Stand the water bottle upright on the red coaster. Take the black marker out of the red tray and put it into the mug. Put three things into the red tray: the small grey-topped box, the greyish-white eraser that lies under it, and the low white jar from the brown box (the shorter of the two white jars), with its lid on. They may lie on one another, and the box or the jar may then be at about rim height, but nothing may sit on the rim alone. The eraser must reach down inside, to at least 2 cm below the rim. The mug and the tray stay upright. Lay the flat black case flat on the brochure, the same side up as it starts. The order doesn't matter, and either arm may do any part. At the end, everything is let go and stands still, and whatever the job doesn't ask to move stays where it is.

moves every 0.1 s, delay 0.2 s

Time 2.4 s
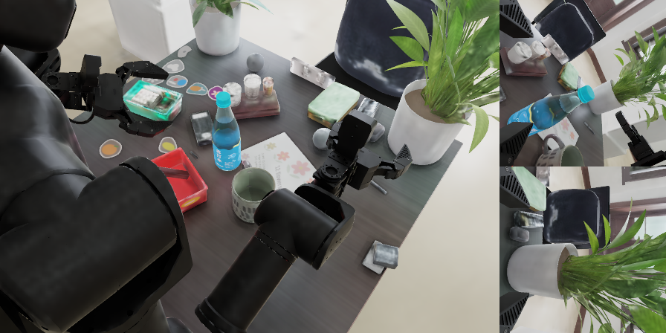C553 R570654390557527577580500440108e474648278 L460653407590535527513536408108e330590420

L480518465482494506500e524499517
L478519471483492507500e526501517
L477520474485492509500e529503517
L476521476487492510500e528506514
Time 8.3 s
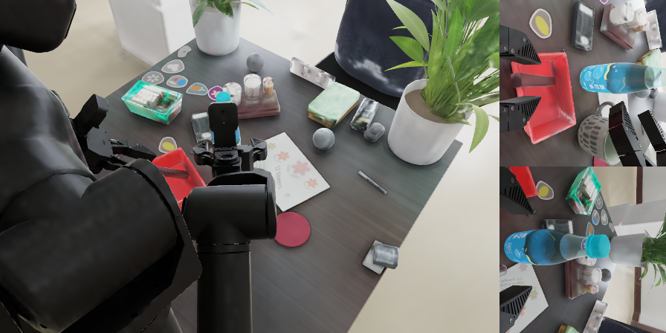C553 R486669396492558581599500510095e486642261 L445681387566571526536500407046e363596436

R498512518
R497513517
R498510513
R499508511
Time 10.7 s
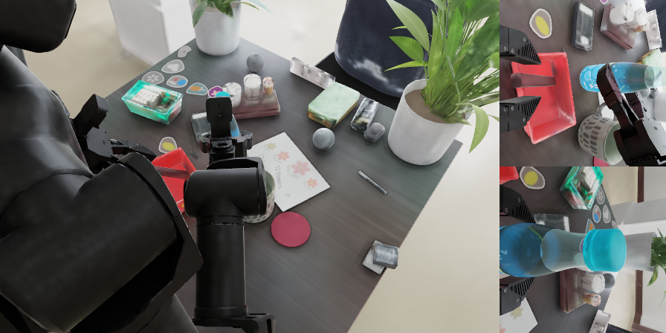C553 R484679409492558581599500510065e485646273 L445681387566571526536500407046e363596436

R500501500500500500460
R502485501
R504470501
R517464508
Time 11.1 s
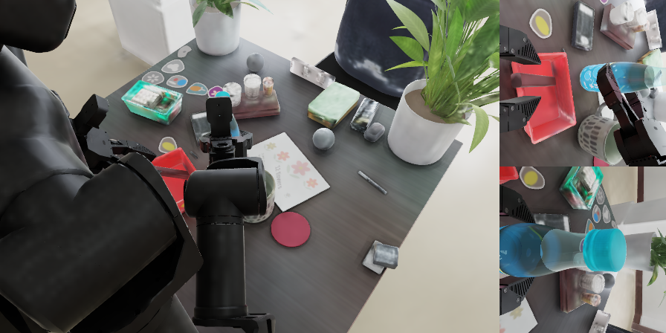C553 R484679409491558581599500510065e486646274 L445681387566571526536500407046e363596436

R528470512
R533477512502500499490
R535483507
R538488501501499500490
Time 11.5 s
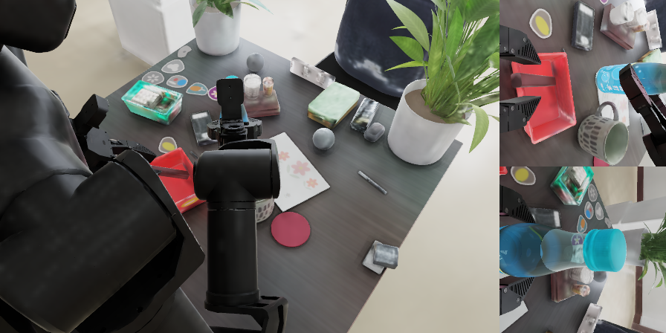C553 R492668412491558581599501511065e491644278 L445681387566571526536500407046e363596436

R539489499
R538490492500500499490
R534492485500499499490
R534494482
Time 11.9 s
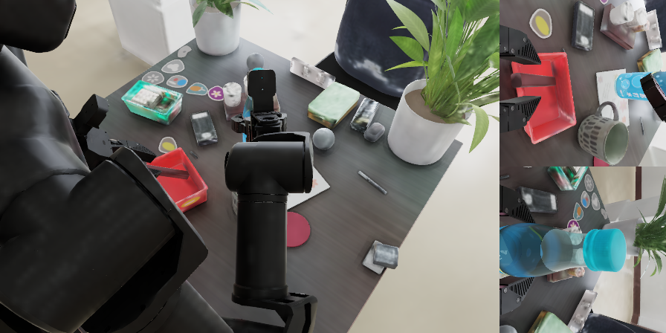C553 R506664410489558581599501513065e498641278 L445681387566571526536500407046e363596436

R532497478501499499490
R529498475
R529500473
R517499484
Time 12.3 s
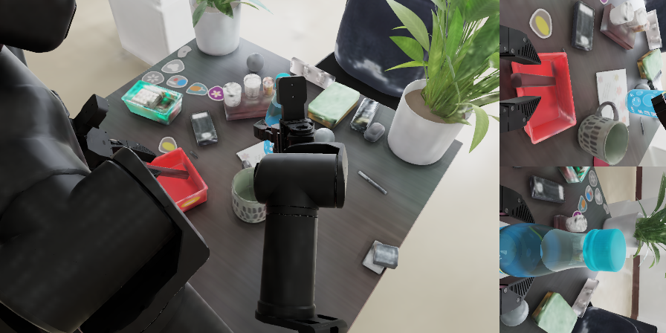C553 R518663402488557581599500515065e504637270 L445681387566571526536500407046e363596436

R514500481500500500490
R514500474500498501490
R521501468
R515503467
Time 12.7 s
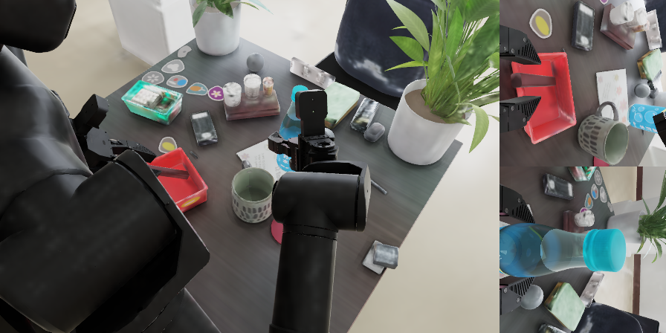C553 R524663393486558581599501516065e505633261 L445681387566571526536500407046e363596436

R508506464500499500490
R503506464
R498508464
R491508468
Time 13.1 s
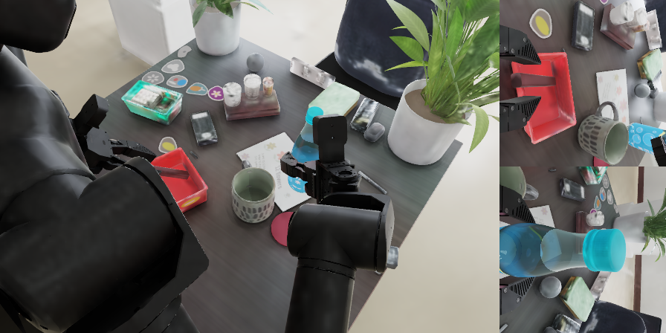C553 R529665379486558580599501517065e502628248 L445681387566571526536500407046e363596436

R489507473
R492505478500499500490
R496502488
R495502491
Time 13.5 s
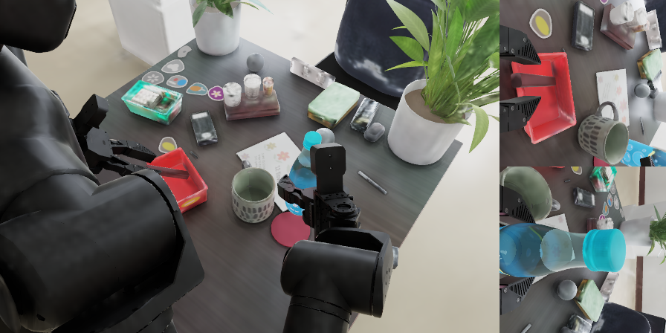C553 R525668368485558580598501518065e497625239 L445681387566571526536500407046e363596436

R494500491
R493501491
R494500493
R495500494
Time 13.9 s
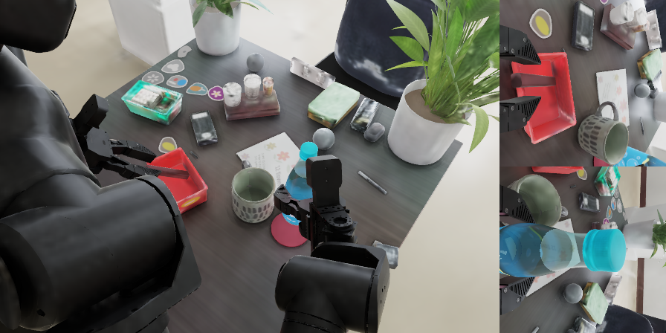C553 R524670364485558580598501518065e494623235 L445681387566571526536500407046e363596436

R496499495
R496499495
R495499495
R496499496
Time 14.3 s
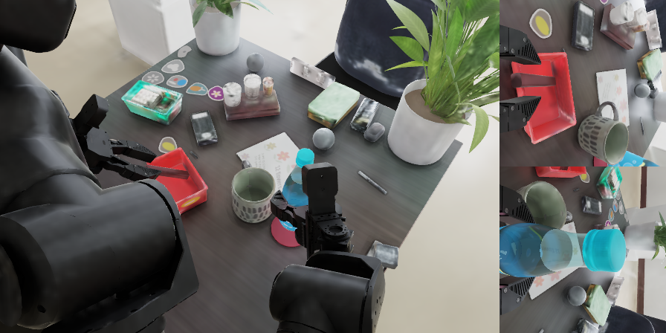C553 R522671361485558580598501518065e492622233 L445681387566571526536500407046e363596436

R498498499
R500497501
R500497501
R500497501
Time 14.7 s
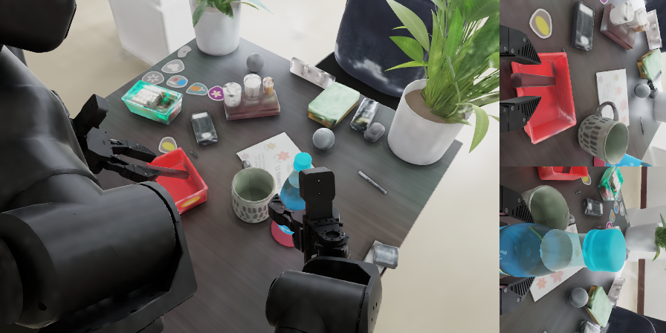C553 R521671360485558580598501518065e490622231 L445681387566571526536500407046e363596436

R500497501
R500498501
R500498501
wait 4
R500503500 L500500500500501500460
R499506500 L500500500500501500460
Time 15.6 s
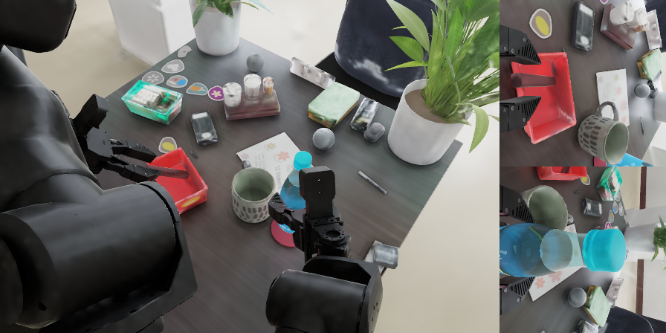C553 R521671361485558580598501518065e490622232 L445681387566571526536500407046e363596437

R499511499 L502485501500500500465
R500513499 L503470500500500500481
R500512499 L510463498500500499481
R500511500 L515465497500500500481
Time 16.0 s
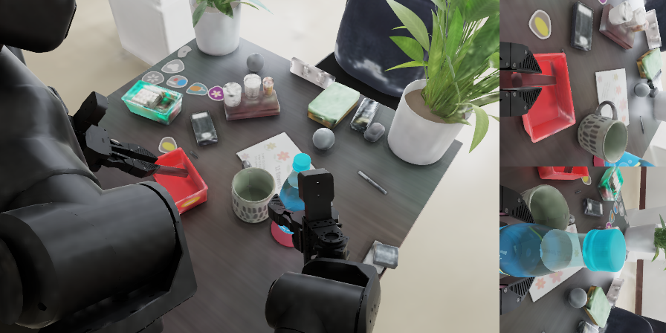C553 R521673361485557581598500518065e490622232 L445675387566571525535500407020e362593437

R500509500 L517467496
R500508499 L522468494499503503490
R500508499 L525471493498505508490
R500507500 L528469494499506505490
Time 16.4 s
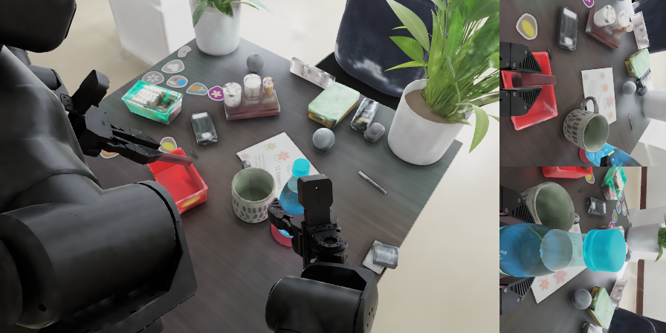C553 R521676361485557581598500518065e490623232 L449665385561576524536501407020e366585439

R500505500 L530471494499506504490
R500502500 L532474493499505506490
R500502499 L534473495500505504490
R500502499 L537477495499505504490
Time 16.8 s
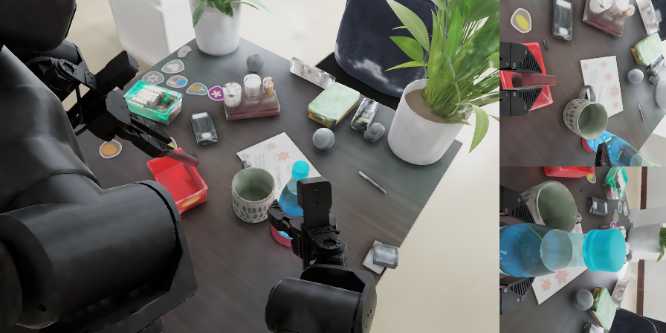C553 R521678361485557581598501518065e489623233 L459656382551584517529501404020e381571440

R500502499 L538481494499504506490
R500502499 L538481494500504505490
L538485493499505506490
L539490493498505508490
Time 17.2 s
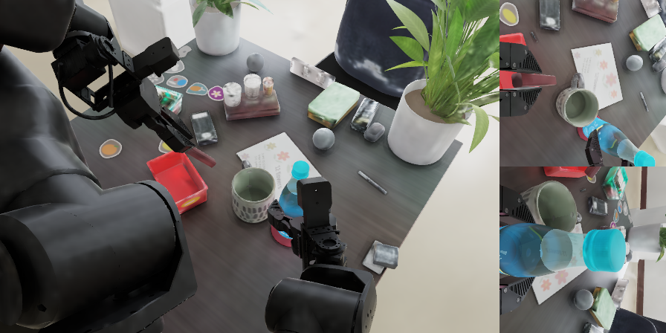C553 R521678361485557581598500518065e489623233 L471650378543590512523502403020e396557436

L539490495499504507490
L537493494499503506490
L534496493498503506490
L529497494498503506490
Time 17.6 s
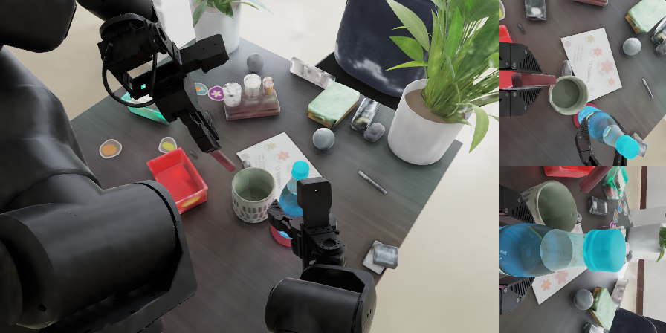C553 R521678361485557581598500518065e489623233 L485648375531595507517502401020e410550430

L523498496498502505490
L514498498e511509498
L511499498499501502490e509512500
L510501495499502503490
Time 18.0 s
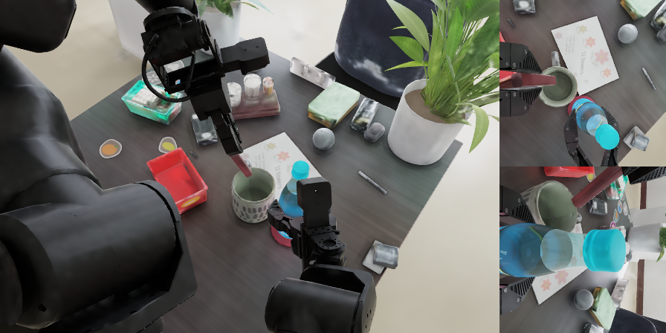C553 R521678361485557581598500518065e489623233 L493647373525597505514501401020e419549425

L512500496499501502490
L510500497499501502490
L508499498e507513500
L507499498499501502490e506515502
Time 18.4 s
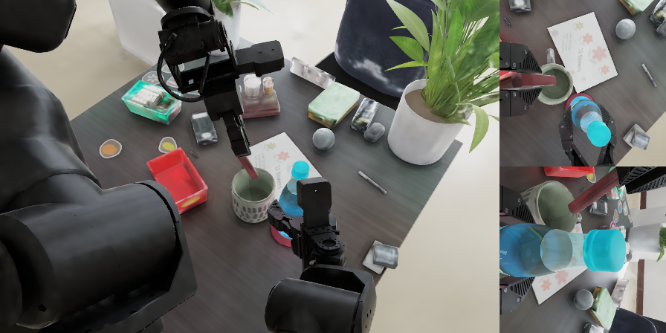C553 R521678361485557581598500518065e489623233 L497648372521598503511501401020e423553424

L507500496498501502490
L508499497499500502490
L505500498
L503500499e501510503
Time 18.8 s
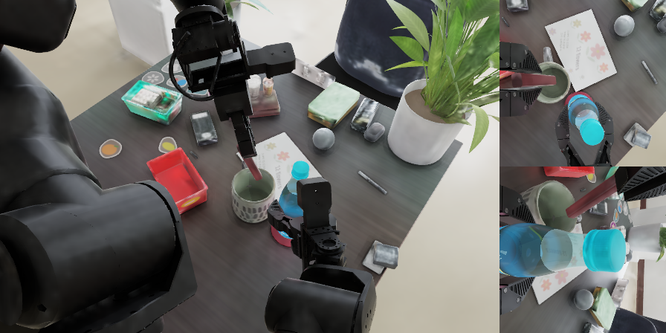C553 R521678361485557581598500518065e489623233 L500648371517598502510500401020e426556423

Le499510504
L501499498
L501498500
hold
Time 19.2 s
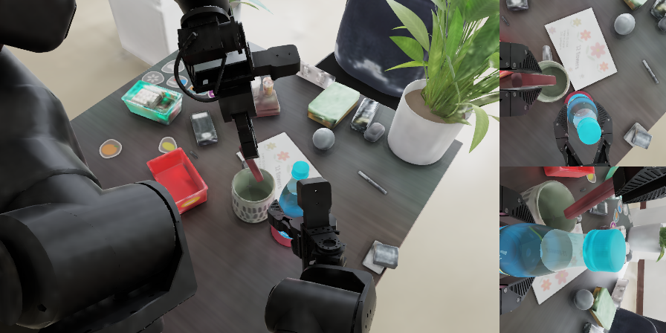C553 R521678361485557581598500518065e489623233 L500648371517599502511501401020e427558423

hold
hold
R500500500500499500531
R500500500500499500531
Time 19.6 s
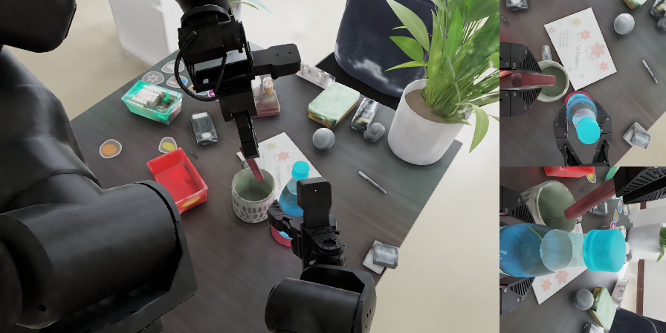C553 R521678361485557581598500518065e489623233 L500648371517598502511500401020e427558423

R500500500500499500528
R499494504502499499513
R499494504
R500496502
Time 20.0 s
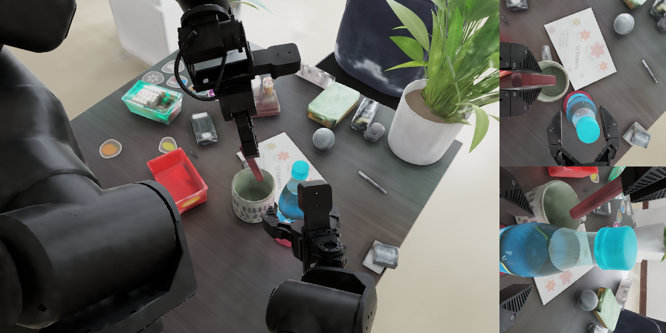C553 R521679360485558580598501518094e490623233 L500648371517598502510500401020e427558423

R500497502
R500498501
R504491489
R507483476
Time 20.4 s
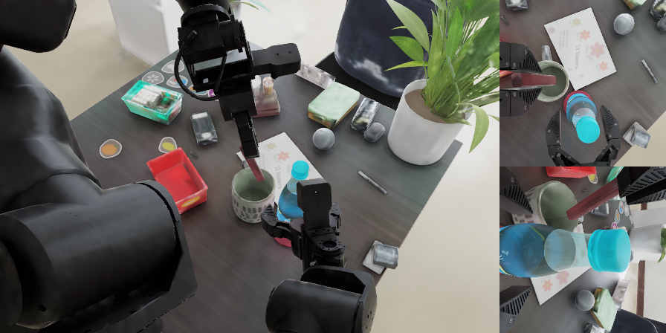C553 R521678361485557580598500519096e489622231 L500648371517598502510500401020e427558423

R507487479
R512491480 Le499511504
R519490477 Le499514505
R525489473 L500502497
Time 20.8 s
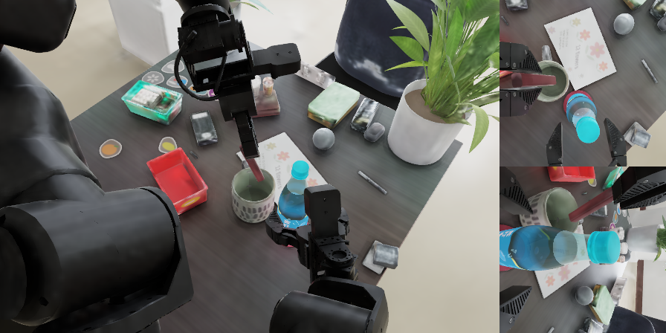C553 R524672353484557581598500519096e487619228 L500648372518598503510501401020e427559423

R516494482
R515499488492505500500
R517501489486508501500
R521496492485508499500 Le499514504
